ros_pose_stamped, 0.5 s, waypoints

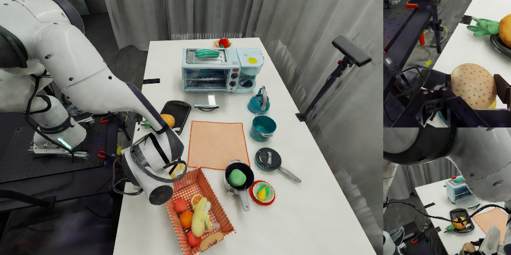R 348 -167 82, -19 81 -56, 97 23 0, 61. Camera 463 -626 793, 12 60 -79, 98 -20 -1
pose: {position: {x: 0.3476, y: -0.1670, z: 0.0825}, orientation: {x: -0.550, y: -0.691, z: -0.291, w: 0.367}}
gripper: {position: 0.0607}

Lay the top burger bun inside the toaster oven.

pose: {position: {x: 0.3919, y: -0.1312, z: 0.1447}, orientation: {x: -0.565, y: -0.676, z: -0.304, w: 0.363}}
gripper: {position: 0.0203}
